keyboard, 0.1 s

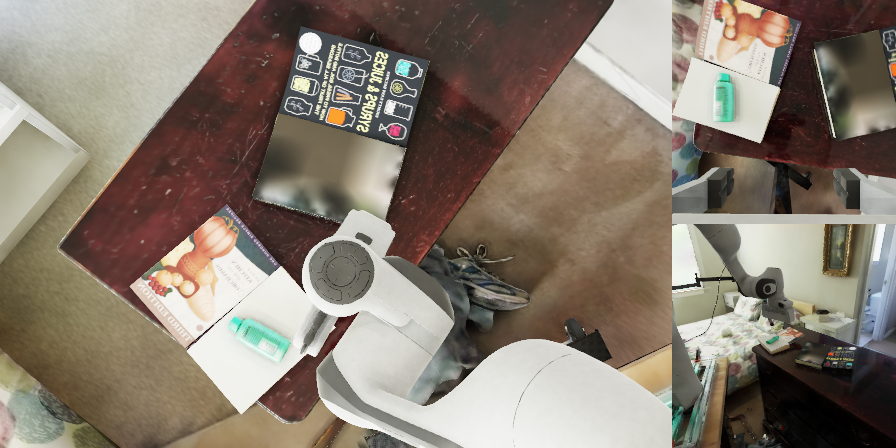R 5 1149 65, 0 100 0, 48 0 87, 76. Camera 1340, 0 99 13, 100 0 0

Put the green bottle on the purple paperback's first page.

esc
